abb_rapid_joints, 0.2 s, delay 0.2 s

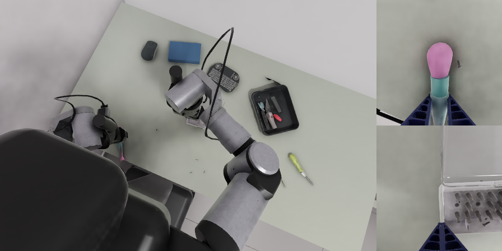R joints -62 -30 60 -87 -61 89 -28, 342 -70 49, 1 0 -100, 6 -100 0, 2. L joints 1 33 -36 -136 21 105 5, 144 157 18, 1 0 -100, 57 -82 1, 18. Camera 185 -142 885, 15 7 -99, 39 -92 0
T_ROB_R: MoveAbsJ [-62.2,-30.2,60.4,-87.1,-61.2,88.9,-28.4], vmax, fine, tool0;
T_ROB_R: g_MoveTo 1.7;
T_ROB_L: MoveAbsJ [0.8,32.9,-36.4,-135.7,21.0,105.4,4.9], vmax, fine, tool0;
T_ROB_L: g_MoveTo 18.3;

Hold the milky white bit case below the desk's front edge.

T_ROB_R: g_MoveTo 0.0;
T_ROB_L: MoveAbsJ [1.0,31.5,-36.2,-135.2,20.1,105.8,5.7], vmax, fine, tool0;
T_ROB_L: g_MoveTo 0.0;
